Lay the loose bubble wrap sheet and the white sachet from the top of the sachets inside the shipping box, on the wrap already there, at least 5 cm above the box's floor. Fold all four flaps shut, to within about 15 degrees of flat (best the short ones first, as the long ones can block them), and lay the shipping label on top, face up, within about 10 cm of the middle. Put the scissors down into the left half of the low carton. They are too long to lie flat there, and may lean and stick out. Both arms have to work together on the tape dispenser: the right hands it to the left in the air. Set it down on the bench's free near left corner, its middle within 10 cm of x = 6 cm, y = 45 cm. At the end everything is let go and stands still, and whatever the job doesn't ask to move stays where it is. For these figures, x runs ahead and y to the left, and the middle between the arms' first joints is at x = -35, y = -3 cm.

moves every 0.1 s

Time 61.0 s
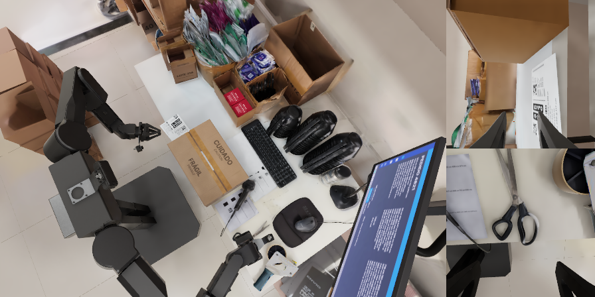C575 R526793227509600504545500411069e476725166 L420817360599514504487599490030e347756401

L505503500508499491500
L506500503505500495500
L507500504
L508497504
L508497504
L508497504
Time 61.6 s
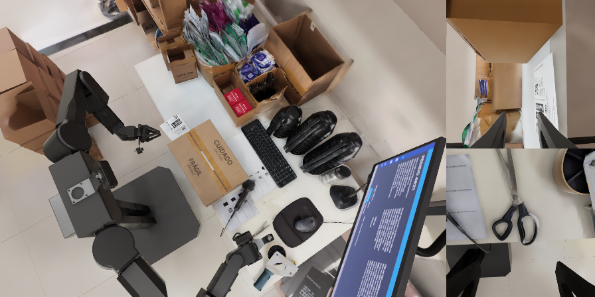C575 R526793227509600504545500411069e476725166 L419818360600509504491599495030e347759400

L508497504
L507497502
L505498501
L503498501
L502499502
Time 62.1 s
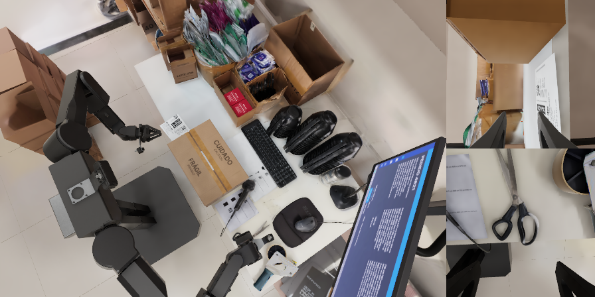C575 R526793227509600504545500411069e476725166 L420818360600508504492600495030e348759400

L502499502
L502499501
hold
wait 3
L499503499
L499506499
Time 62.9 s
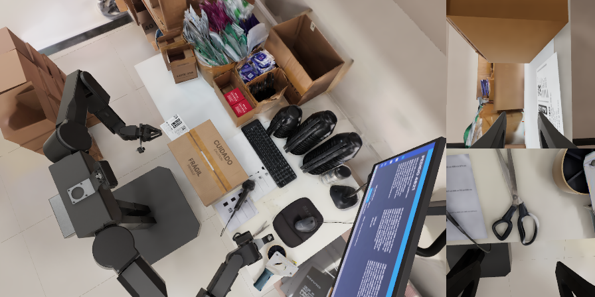C575 R526793227509600504545500411069e476725166 L421818360600507504493600495030e348760400

L497515500
L495523500
L493530499
L491532498
L498522503
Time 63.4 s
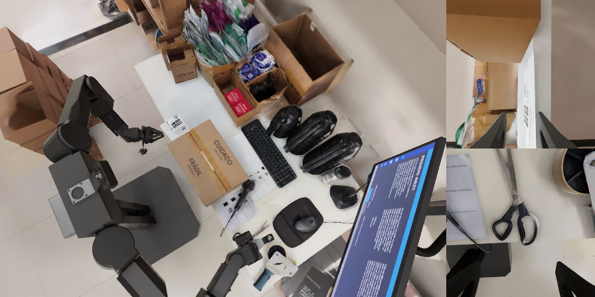C575 R526793227509600504545500411069e476725166 L421825360600506505494600495030e351766397

L503513506
L509504509
L512501509
L513499508
L509500506
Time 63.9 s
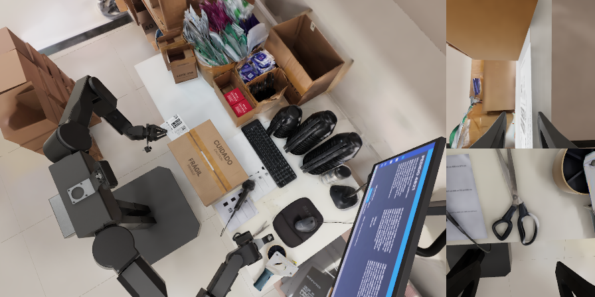C575 R526793227509600504545500411069e476725166 L427827364600506505494600495030e354766397

L504500503
L500500502
L498502500
L497502500
L497502500500500501470
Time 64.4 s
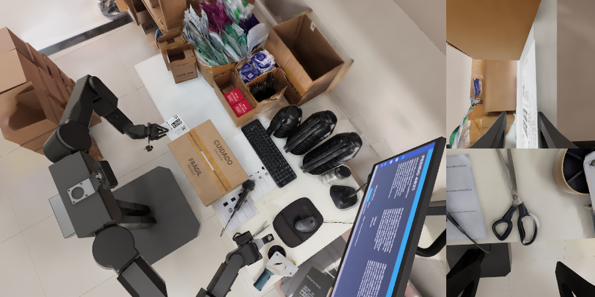C575 R526793227509600504545500411069e476725166 L428827365600506505494600495023e355766398

L497502500500500501470
L497502499500500501484
L498502500
hold
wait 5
L499491500
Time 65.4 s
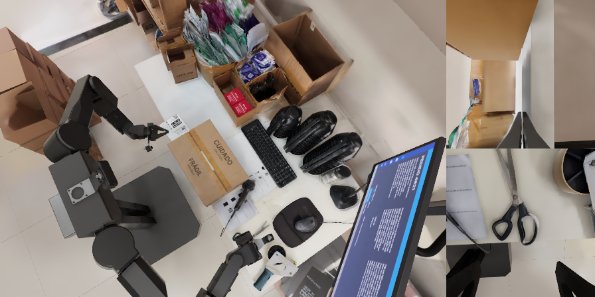C575 R526793227509600504545500411069e476725166 L428827365600507505493600495001e354764398

L499482500
L500456500
L500438500
L501423497498501497500
L502422492497501497500
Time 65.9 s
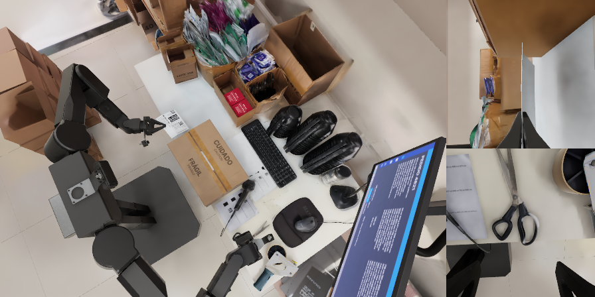C575 R526793227509600504545500411069e476725166 L428806366599509506491600497001e347749403

L504421487498501497500
L506421485498501497500
L512426479497501498500
L517433473496502499500
L527452459494503501500
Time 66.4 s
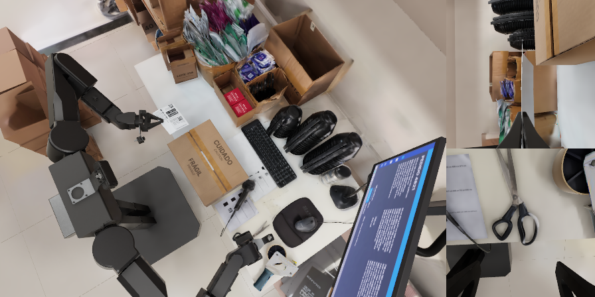C575 R526793227509600504545500411069e476725166 L432778361598515508485599494001e342734405

L534466451494504503500
L544481437491507506500
L547485436491506507500
L548488436492506507500
L548490438492506507500
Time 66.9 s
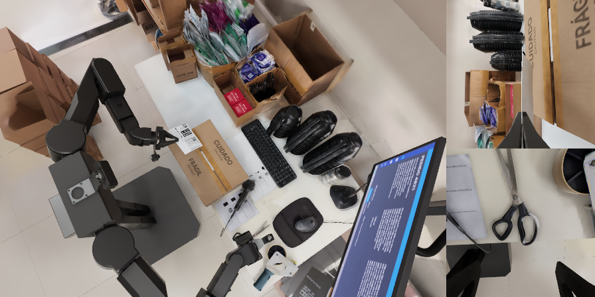C575 R526793227509600504545500411069e476725166 L452775334593536500465592481001e375742404

L548492444493505507500
L549497451495502508500
L539505464496501505500
L529512474497501502500
L513526493
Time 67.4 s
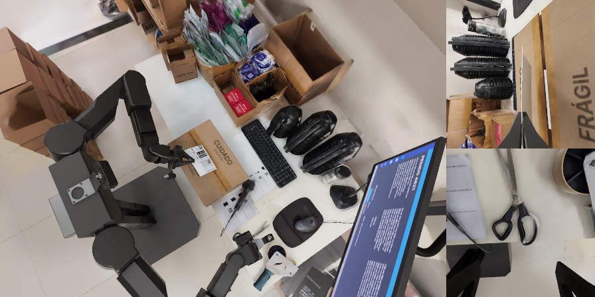C575 R526793227509600504545500411069e476725166 L468776314589545492454586476001e405746393

L504536498
L498540497
L498538498
L499527499
L499520499
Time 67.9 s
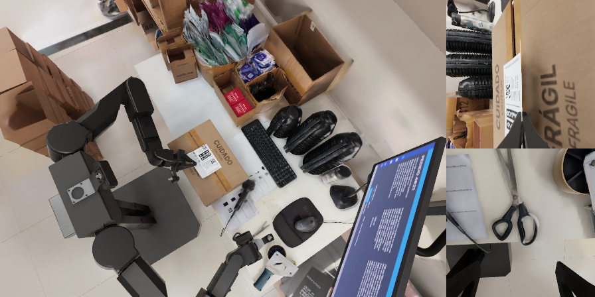C575 R526793227509600504545500411069e476725166 L469792314588547493453585475001e403756391

L500509499
L500505499
L500502498500500500516
L500502498500500499516
L500502498500500499512
